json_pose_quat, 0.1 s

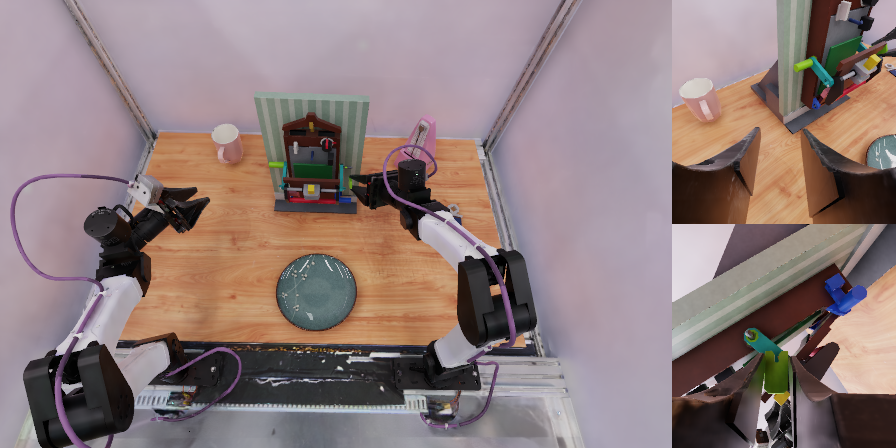R 427 -109 192, 72 50 -48, -55 0 -83, 21. L 332 252 255, 80 -60 4, -60 -80 -1, 38. Camera -120 -49 917, 50 -1 -86, 1 -100 2
{"right": {"position": [0.427, -0.109, 0.192], "rotation": [0.485, -0.688, 0.516, -0.160], "gripper": 0.021}, "left": {"position": [0.332, 0.252, 0.255], "rotation": [0.228, 0.655, -0.223, 0.685], "gripper": 0.038}}

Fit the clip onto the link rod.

{"right": {"position": [0.444, -0.098, 0.212], "rotation": [0.509, -0.674, 0.498, -0.196], "gripper": 0.000}, "left": {"rotation": [0.227, 0.655, -0.224, 0.685]}}
